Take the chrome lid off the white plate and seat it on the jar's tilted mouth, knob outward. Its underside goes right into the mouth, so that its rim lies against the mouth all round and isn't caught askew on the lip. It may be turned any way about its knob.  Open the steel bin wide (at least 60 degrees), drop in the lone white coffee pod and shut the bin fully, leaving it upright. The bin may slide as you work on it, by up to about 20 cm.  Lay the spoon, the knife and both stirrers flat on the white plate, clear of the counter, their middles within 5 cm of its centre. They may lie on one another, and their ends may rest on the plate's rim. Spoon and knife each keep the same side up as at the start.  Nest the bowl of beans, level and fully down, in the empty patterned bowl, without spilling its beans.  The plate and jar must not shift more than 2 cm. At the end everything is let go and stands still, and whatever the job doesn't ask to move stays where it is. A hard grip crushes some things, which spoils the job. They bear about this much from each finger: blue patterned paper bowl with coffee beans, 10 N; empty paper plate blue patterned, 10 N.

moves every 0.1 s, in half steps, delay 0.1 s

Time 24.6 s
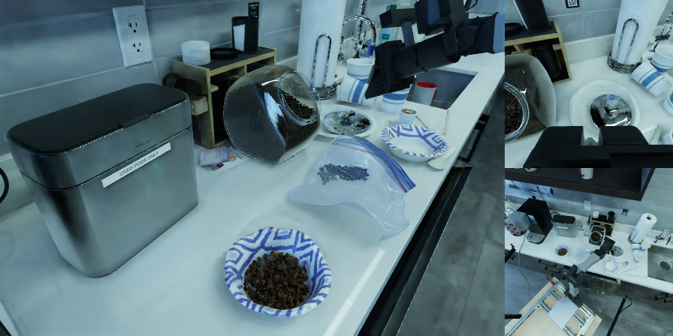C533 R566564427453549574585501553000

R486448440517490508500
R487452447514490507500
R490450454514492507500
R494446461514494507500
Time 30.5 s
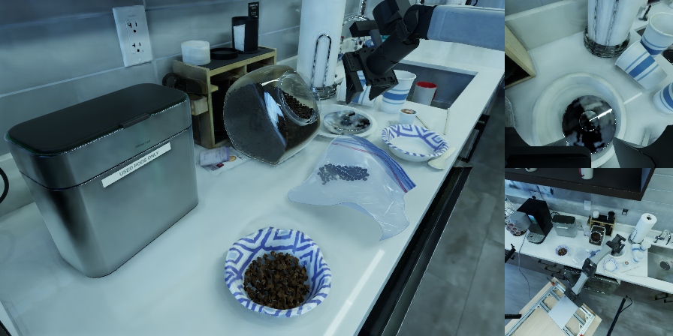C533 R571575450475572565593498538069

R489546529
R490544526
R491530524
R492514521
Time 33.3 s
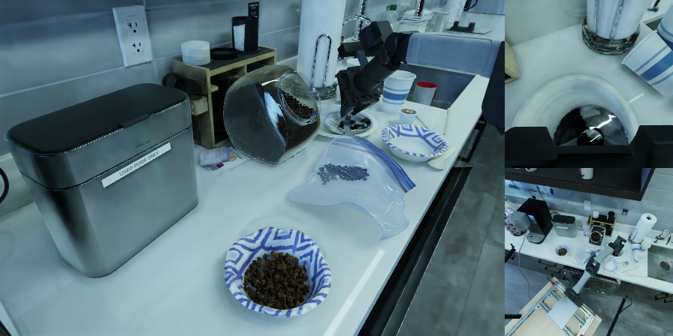C533 R568589459475572565593498538037

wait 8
R499474498505500502490
R499444498511500504490
R498422486512500508490
R498400475515498509490
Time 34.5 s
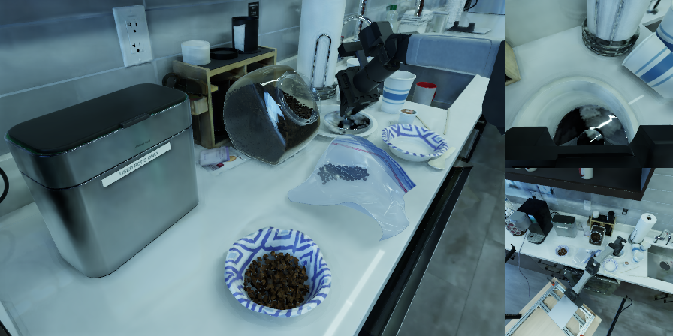C533 R568589459475571566593498538037

R498386461516496512490
R496374451519494513490
R495378441519490513490
R496390436519488513490
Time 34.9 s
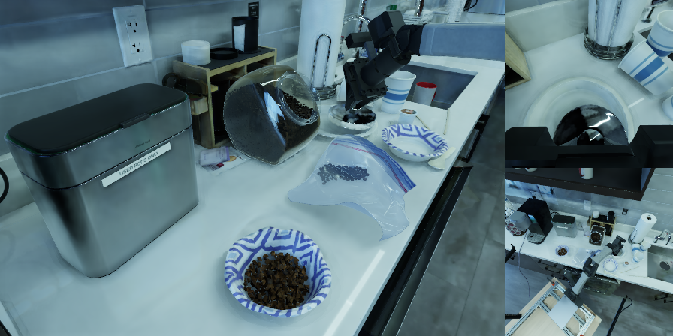C533 R569581454472568568592499539037

R492404429518486512490
R491414425518484512490
R486418421520482511490
R486418419520480511490
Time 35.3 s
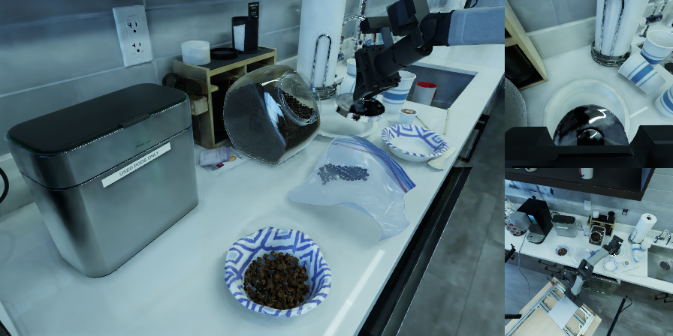C533 R570570443465560572590500544037

R483422413522480510490
R480424410523480512490
R476432408523480512490
R475440415521482513490
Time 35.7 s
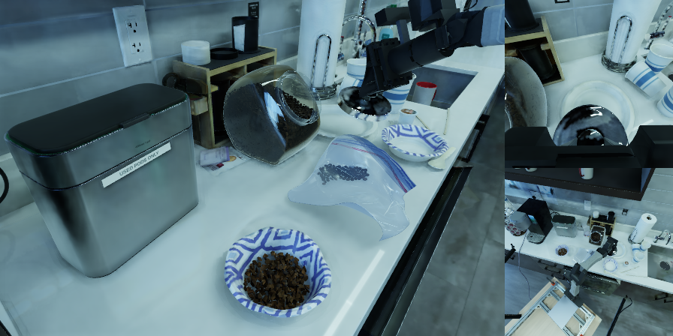C533 R568563431456550574586500551037

R479450428517484510490
R482460440514488507490
R483468448511490506490
R486470454510492507490
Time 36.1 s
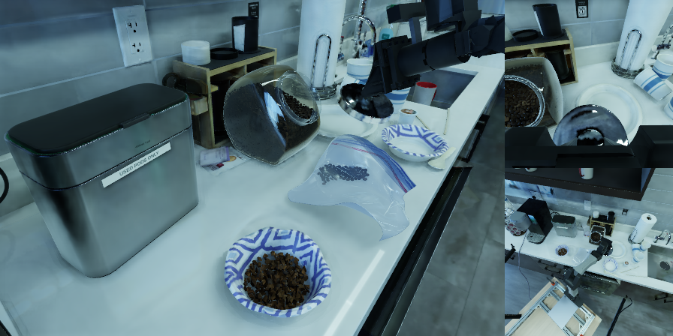C533 R565561422450545574583499556037

R489468461510494507490
R492466467510494507490
R491464471510496507490
R491466471509496505490
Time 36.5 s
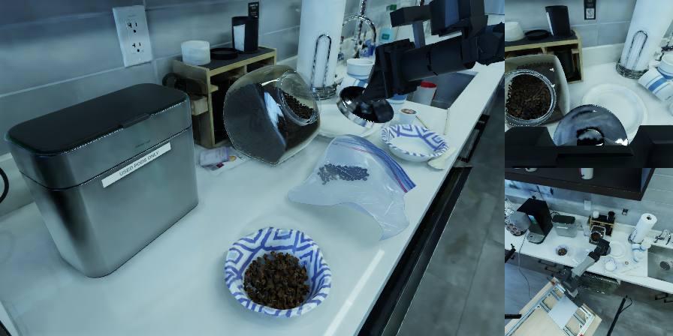C533 R564561418448543574581499558037

R491468471509496505490
R492468473510496507490
R495468478509498505490
R497468484508498503490
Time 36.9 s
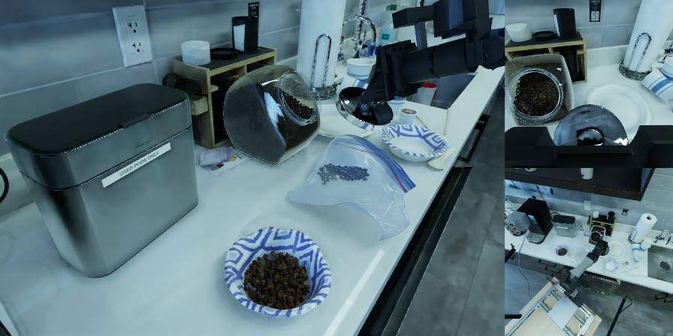C533 R562561414446541574580499560037

R499468487506498504490
R500470489506500504490
R500470489506500504490
R500470491506500504490
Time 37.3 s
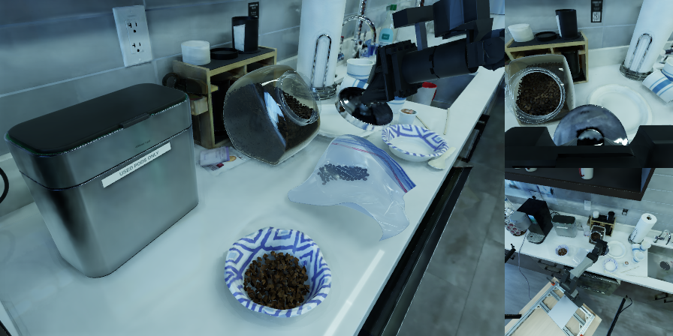C533 R562560414446541573580499560037

R500472491506500504490
R500484496
R499496498
hold
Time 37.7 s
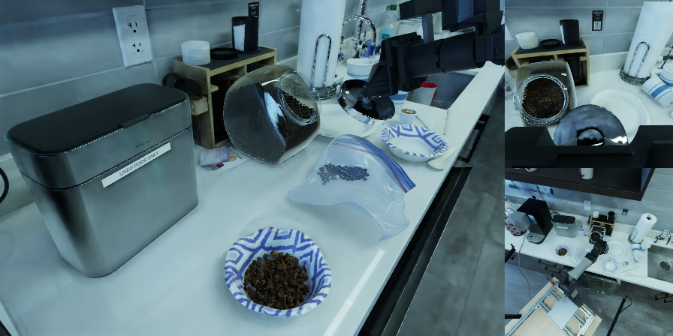C533 R562556413444537574580498560037

R501504502
R501504502
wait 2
R476490506510498509490
R455478511521494517490
R442480508522492519490
R443496504516492517490
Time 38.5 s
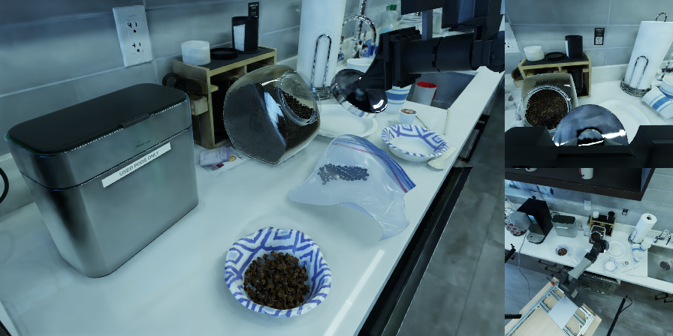C533 R556549415440521577578497562037

R444510503513492514490
R444520503510490513490
R449522499510490513490
R449520494511488515490
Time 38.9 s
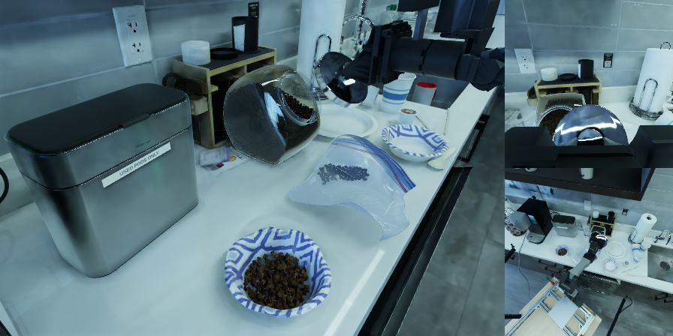C533 R548545415435505576576496565037

R451518489511486515490
R451520484510484513490
R453522484508486514490
R455524483507488510490
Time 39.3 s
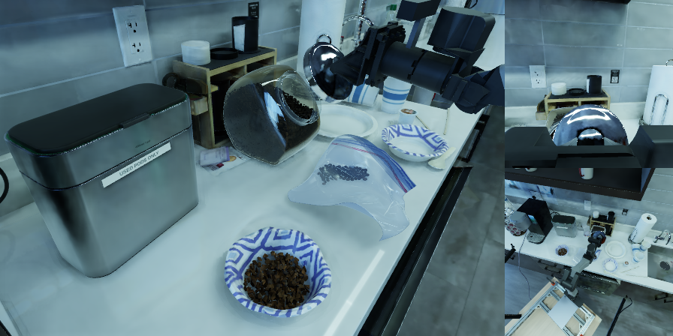C533 R542542413432487572573497568037

R460526485503490507490
R467530491500494504490
R473530494499496503490
R475530498497498503490
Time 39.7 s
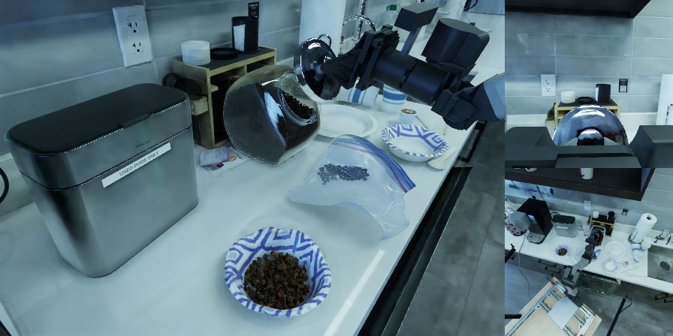C533 R536541409430477567570497572037

R478532499496498502490
R478532499496500502490
R478532501496500502490
R484530503
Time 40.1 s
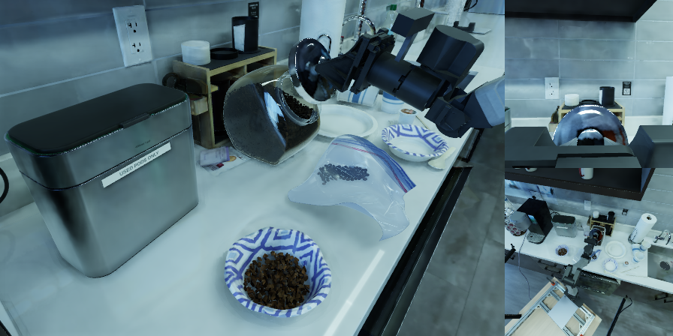C533 R534541408430473566569497572037

R490532507495500498490
R493528508495500498490
R493528508495500498490
R493528508494500496490
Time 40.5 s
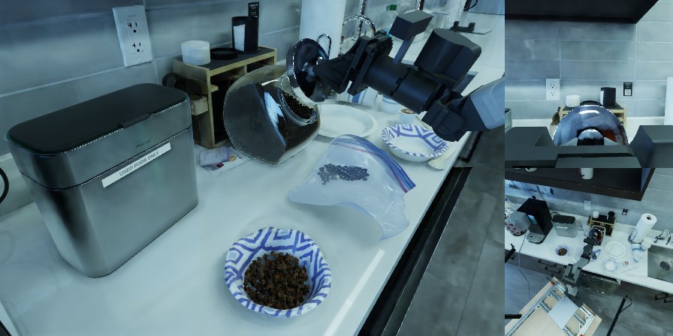C533 R533541407430472566569498572037

R493528508494500496490
R494524507
R495514504
R498506501
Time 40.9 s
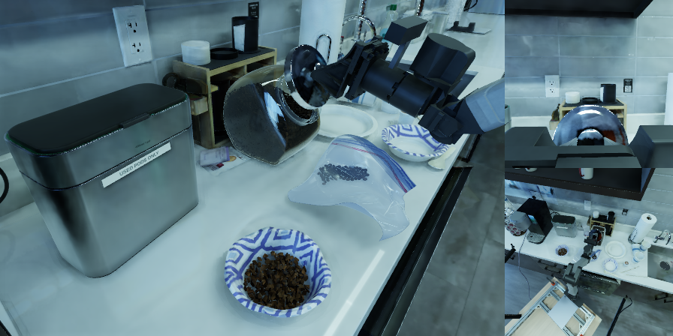C533 R532544408430474566569499572037

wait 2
R497510503499500498490
R494524507496500495490
R493534508495500494490
R493536508495500494490
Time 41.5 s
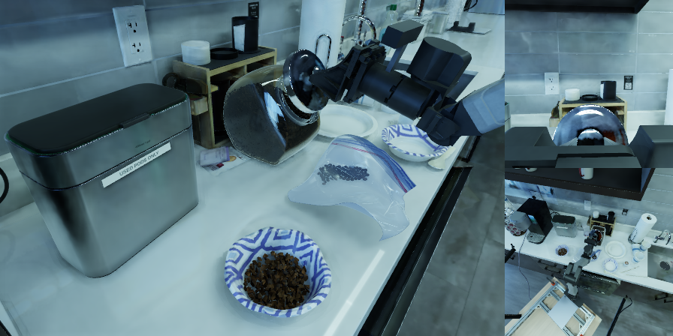C533 R532547409429477567569499572037

R493532508495500494490
R493528508495500494490
R494522507495500494490
R493512508495500494490
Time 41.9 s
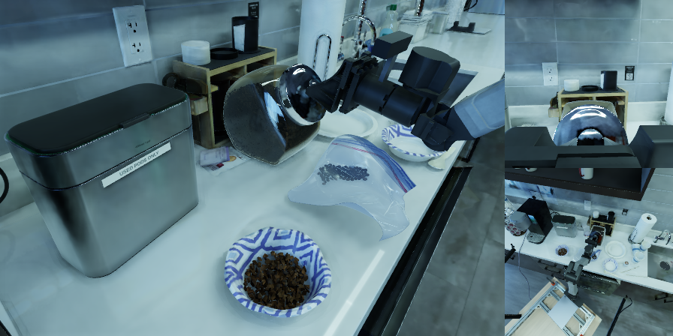C533 R531554410429483568569499572037

R491512509493500490490
R491514509491500489490
R489510509490500487490
R488506512491500484490
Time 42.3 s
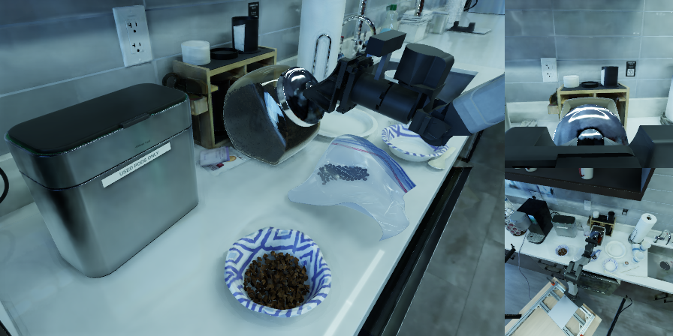C533 R529555411428488568569499573037

R493504508495500489490
R497502503499500494490
hold
hold
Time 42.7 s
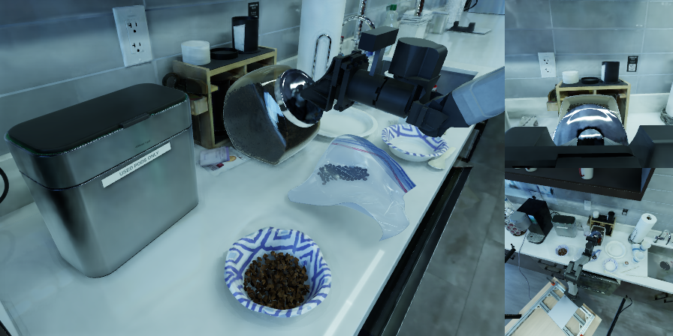C533 R528555412428493569569499573037

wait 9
R497502503500500496524
R499502503500500496524
R499502503500500496523
R496492502
R496492502
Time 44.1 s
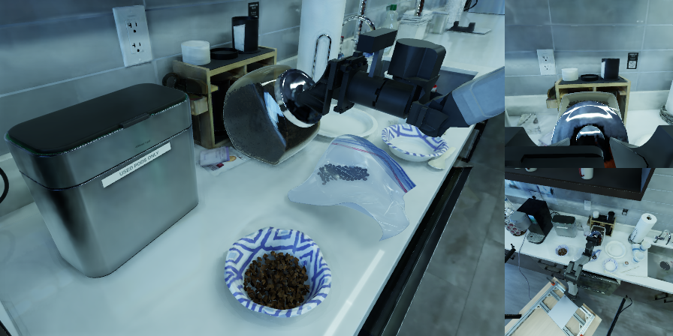C533 R529557412428495569569500572061

R496490502
R496490502
R496490502
R515480489499498498500
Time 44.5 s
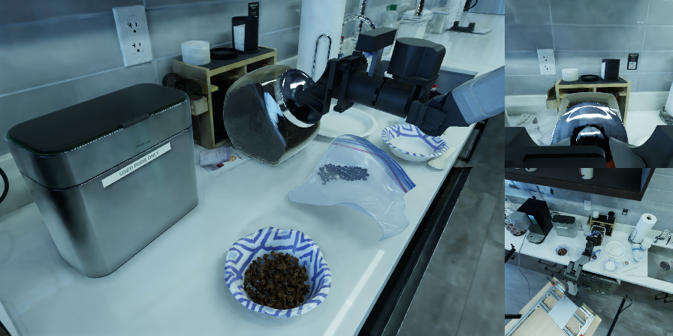C533 R528556412428495569569498572060

R532468475497498497500
R545454469495498494494
R555434467496498495494
R555448471494498492493
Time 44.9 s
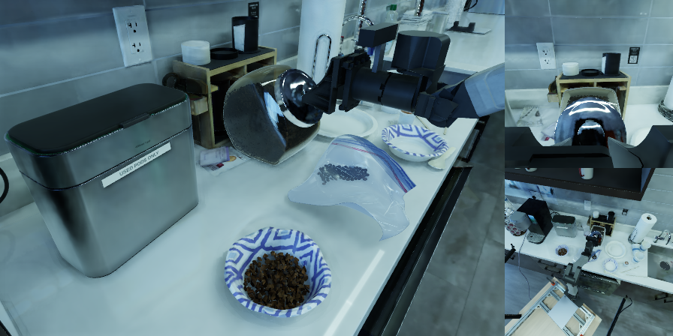C533 R531555409427504568568499573054

R555464482491498489495
R553468487490498487491
R550454489491498489500
R545442489494498492491
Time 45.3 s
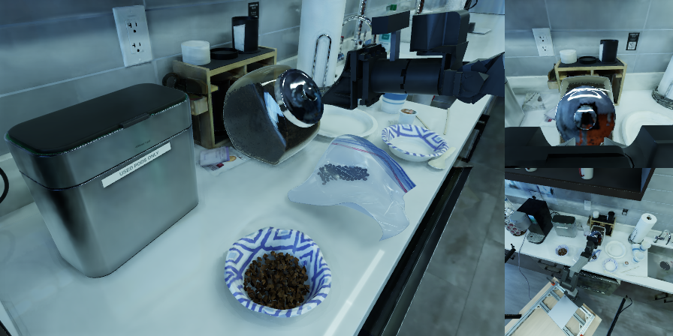C533 R539556405429521567568499573042

R539438489498498496495
R535446491501498497500
R525458493
R529456496499498498493
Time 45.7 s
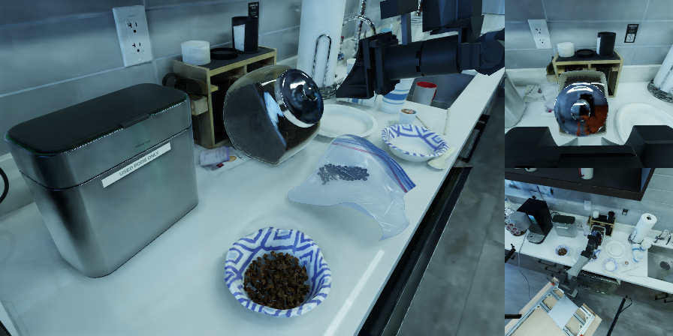C533 R544553404430530565568499573035

R537450494496498495494
R532446499
R520448500509498505500
R511460495508498507500
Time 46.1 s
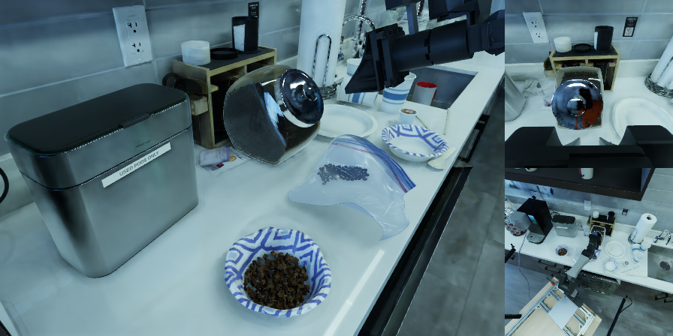C533 R548550404432536564568498574029

R510470493505498506500
R510472493505500506500
R511472495505500506500
R511476495504500505500
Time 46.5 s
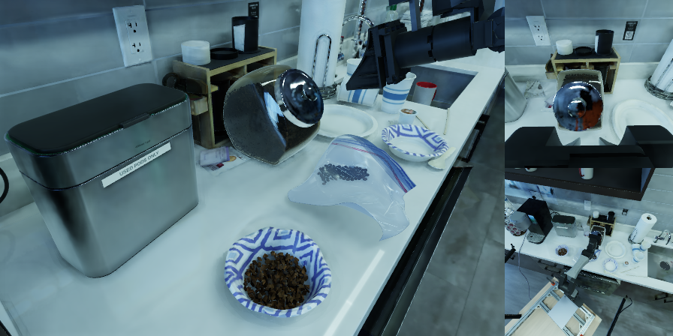C533 R548549403431535564567498574028

R507488497
hold
R500506500
R500506500
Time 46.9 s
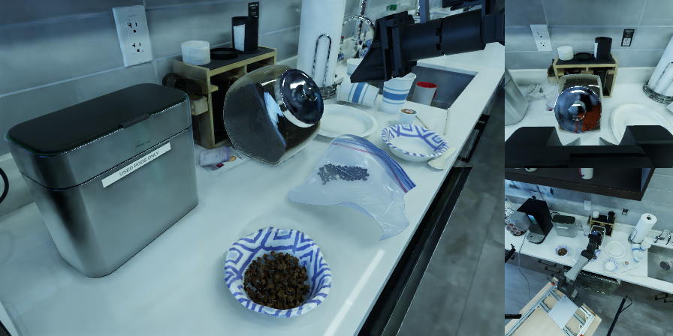C533 R549546403430532564567498574028

R501506502
R501506502
R501506502
R500506500
R500506500
R500506500
R500506500
R488506497
R456506489503494501500
R412506474508490503500
R358512447511482506500
R324524419510480507500
R307528391509480509500
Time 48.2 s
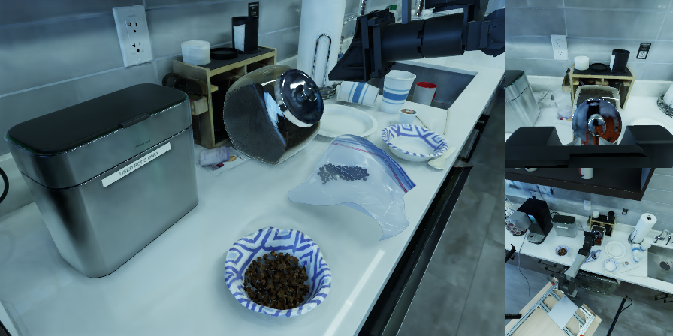C533 R533543397422523559559495580028

R305524364508482514500
R314516338506482519500
R333510323505484520500
R360508319501488522500
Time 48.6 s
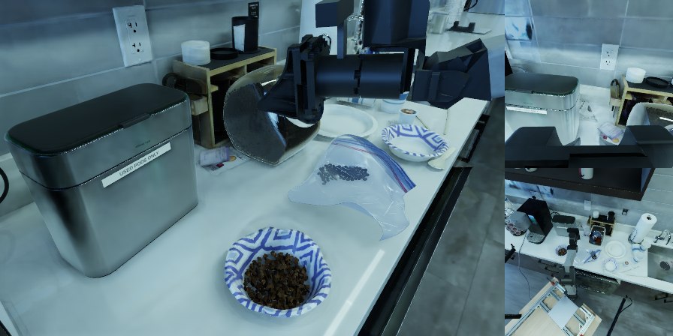C533 R500547370411511544543493590028

R391510334497492519500
R423512366496496515500
R453510418495502509500
R475504469495506504500
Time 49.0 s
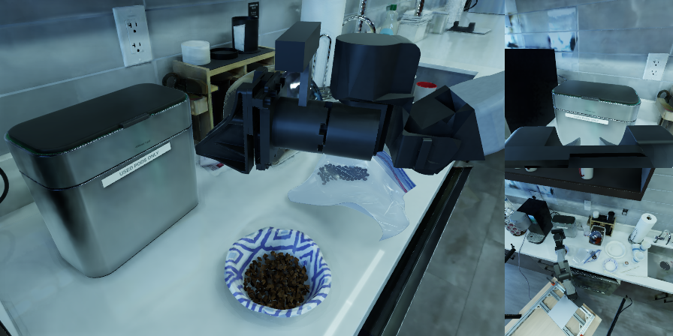C533 R482549340406502533533495594028

R486498498495508504500
R489494505495508504500
R488498503497506503500
R487500501496504502500
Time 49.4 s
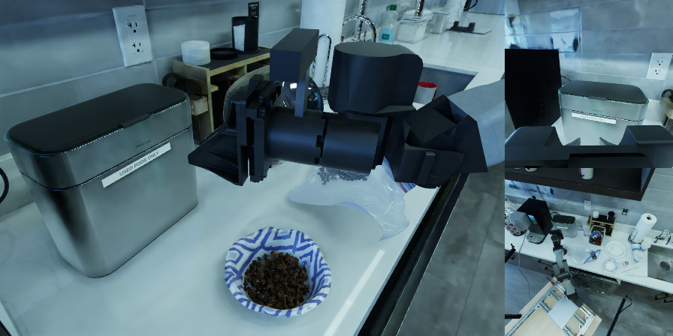C533 R481549338406501534534496594028

R487500501
R490502502
R495506502
R496506500
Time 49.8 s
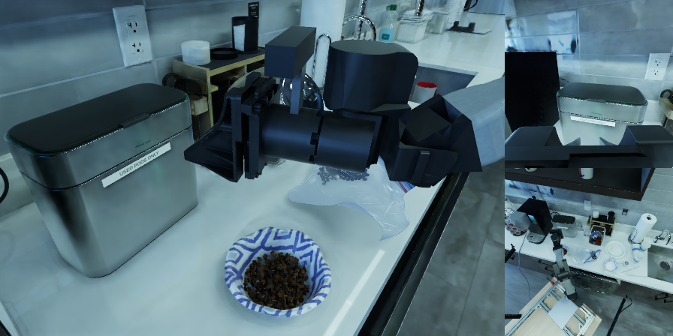C533 R480548338407500536536498593028

R497504499
hold
hold
hold
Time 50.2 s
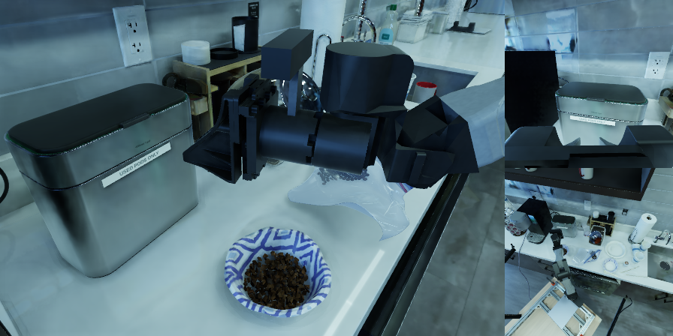C533 R480549338407501536536498593028

R482502508500500500492
R463502516501498502492
R452504526501498502493
R451510528502498499494
R451508533502498499493
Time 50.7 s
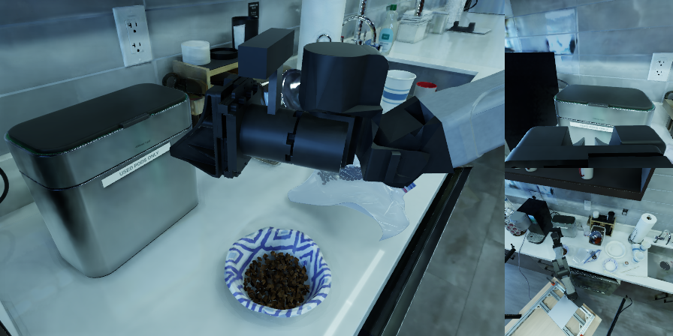C533 R472549341407500537537498593012

R450504531
R452502526503496501492
R455502527503496501495
R462500523
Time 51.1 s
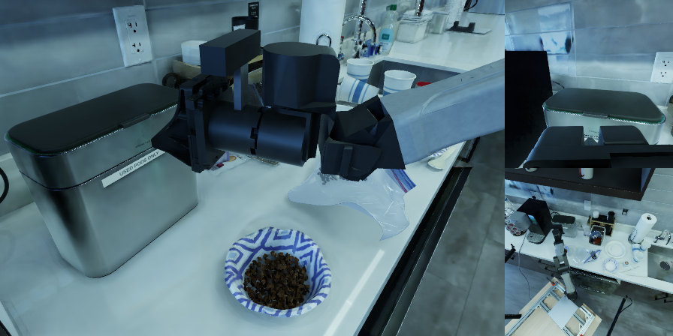C533 R465549346407499538538498593000

R468500521
R480500513
R490500507
R494488505503496503500
